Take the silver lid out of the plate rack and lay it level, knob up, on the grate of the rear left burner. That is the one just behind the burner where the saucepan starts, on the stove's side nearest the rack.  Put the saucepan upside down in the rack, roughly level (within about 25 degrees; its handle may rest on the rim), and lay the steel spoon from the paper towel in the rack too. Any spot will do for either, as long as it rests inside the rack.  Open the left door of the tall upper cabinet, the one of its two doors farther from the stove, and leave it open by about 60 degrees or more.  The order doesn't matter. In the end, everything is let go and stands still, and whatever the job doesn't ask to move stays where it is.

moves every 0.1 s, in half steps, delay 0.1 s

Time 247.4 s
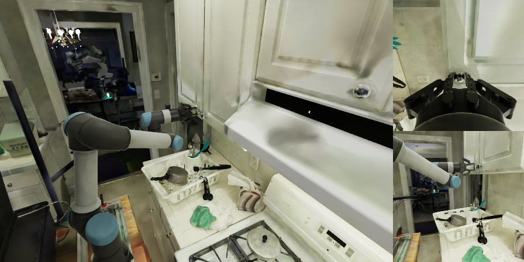C527 R501605518592500540500400500029

hold
hold
hold
hold
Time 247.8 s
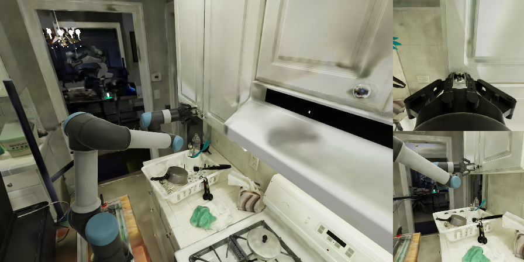C527 R501605518592500540500400500029

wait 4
R488502496
R477502492
R466500487498502501490
R465500488498504501490
R447502483
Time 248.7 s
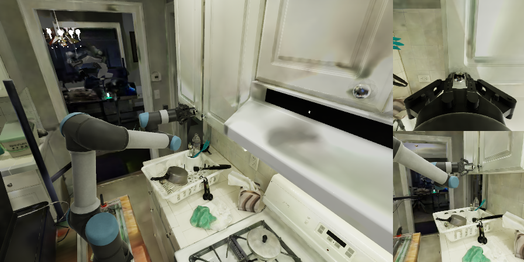C527 R497605517592500539500400500029

R431500482500506500490
R419500481500506500490
R418500484500508500490
R414500489
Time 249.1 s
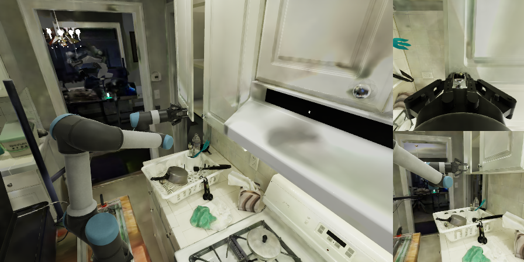C527 R484606514593500536500400500029

R414500491500506500490
R413500497500506500490
R412500500500508500490
R431500502500506500518
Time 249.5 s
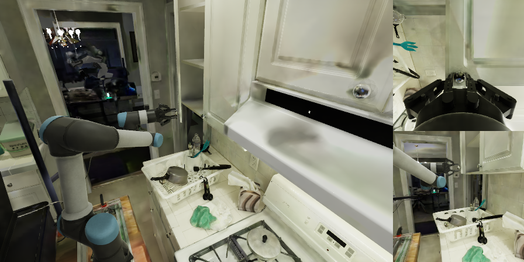C527 R469606513595500532500400500029

R446500503500504500518
R474500501500502500518
R488500501500502500510
hold
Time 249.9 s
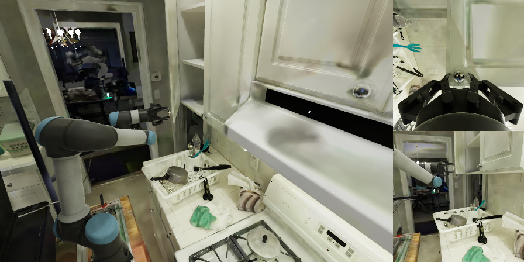C527 R460606513595500530500400500046

hold
hold
hold
R487498485500488500500
R473498468500476500500
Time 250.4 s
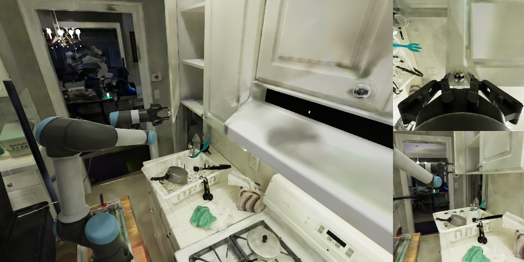C527 R460606513595500530500400501046

R476496434502460499500
R490496412502452499500
R531496418502446499500
R561496441500448500500
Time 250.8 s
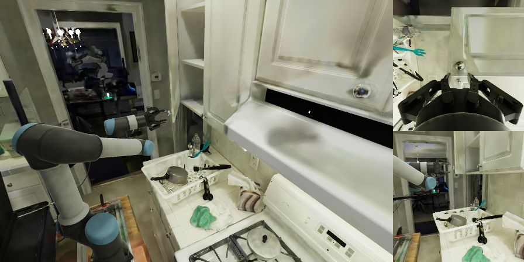C527 R457606501585500553500400501046

R592496478500452500500
R598496498500456500500
R573498535502462499500
R541500559500468500500
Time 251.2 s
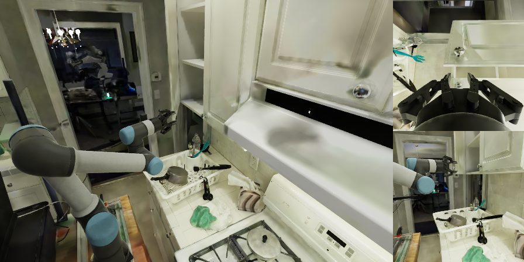C527 R472606498565500576500400500046

R502500559500478500500
R487498541500488500500
R471498518
R465496509
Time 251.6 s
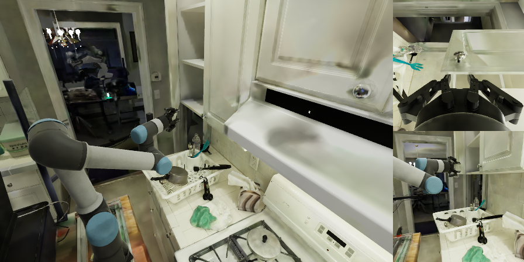C527 R473606507554500584500400500046

R460498501500502500500
R454498500
R430498504500504500500
R408498508500506500500
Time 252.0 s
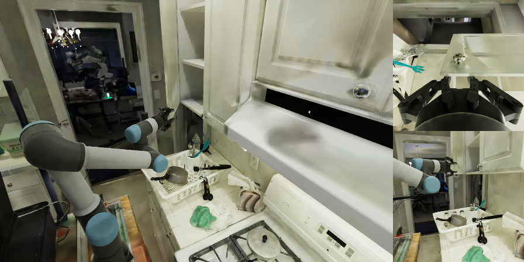C527 R466606508555501583500400501046

R388498517500506500500
R500500500500500500500
R500500500
R546502490
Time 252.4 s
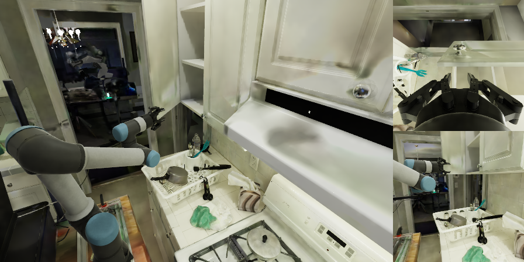C527 R458606509557501582500400501046

R477500506
R501500497
hold
hold
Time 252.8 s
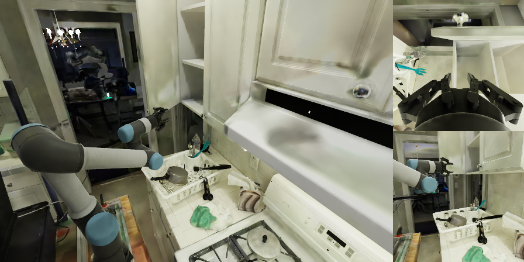C527 R459606509556501583500400501046

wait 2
R478496500500504500500
R458494502502506499500
R428494511502508499500
R417496516502506499500
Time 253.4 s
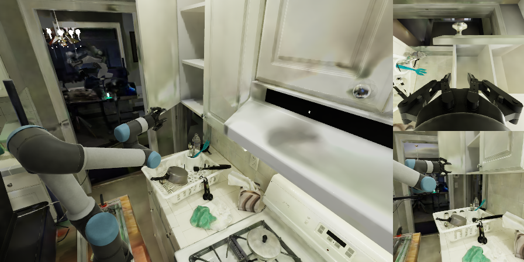C527 R454606509558500582500400500046

R426498520
R445498516500502500500
R466500514
R472500512
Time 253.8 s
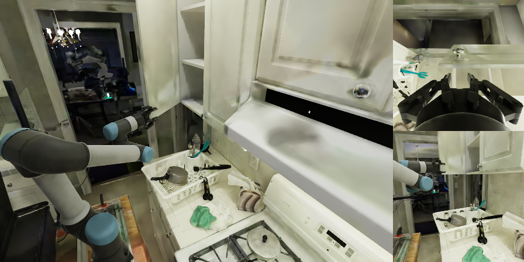C527 R442605512560500580500400500046

R480500509500502500500
R478500510
R478500510
R476500511500502500500
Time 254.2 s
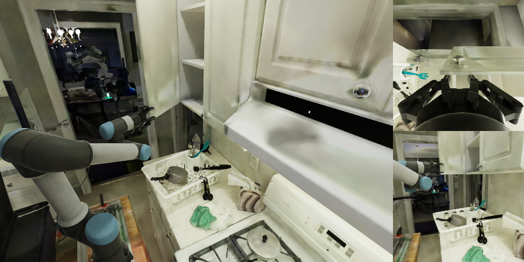C527 R438605514561500579500400500046

R470500513
R465500517
R459500521500502500500
R457500525
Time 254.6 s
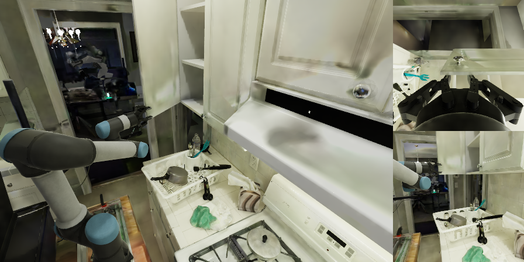C527 R433605516562500579500400500046

R448500531500504500500
R443500534500504500500
R441500538500504500500
R444502539500504500500
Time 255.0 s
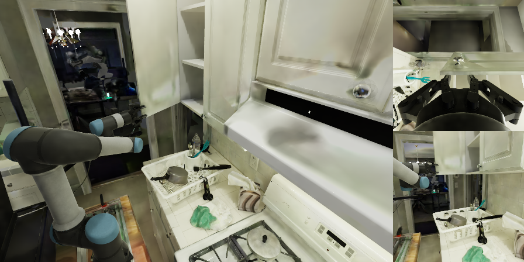C527 R423605521564500577500400500046

R453500535
R462502529498504501500
R473500521
R476502519
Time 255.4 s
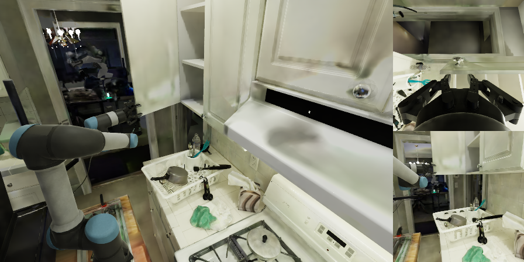C527 R416605527565500576500400500046

R488502511
R493502507
hold
hold
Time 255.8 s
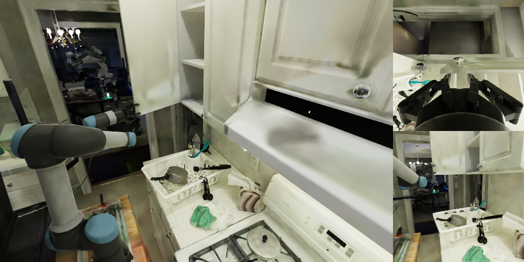C527 R414605528566500575500400500046

hold
hold
R497502482500500500539
R494500463500500500539
R488500433500500500536
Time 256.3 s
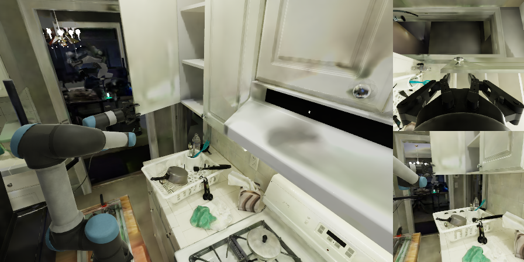C527 R413605527566501575500400500055

R484498417502500499524
R485498423502500499512
R489498442
R495498472
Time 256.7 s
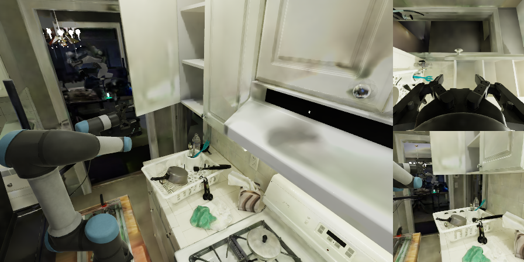C527 R411605514566500575500400500085

R498500487
hold
hold
hold
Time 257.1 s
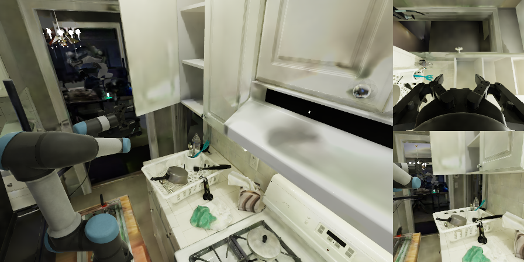C527 R410605512566500575500400500085

hold
hold
hold
hold
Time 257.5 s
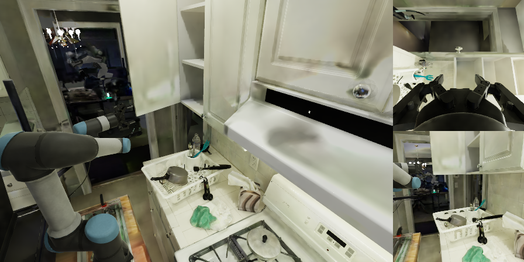C527 R410605512566500575500400500085

hold
hold
hold
hold
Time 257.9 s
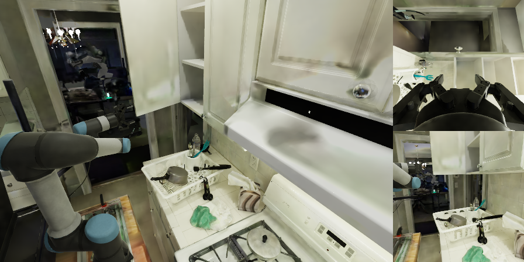C527 R410605512566500575500400500085

hold
hold
hold
hold
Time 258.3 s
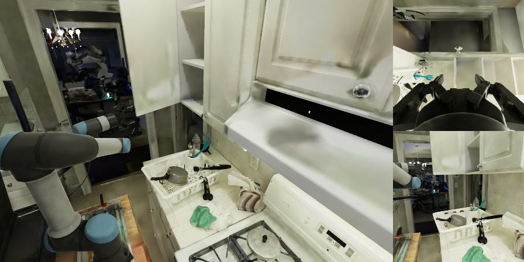C527 R410605511566500575500400500085

done
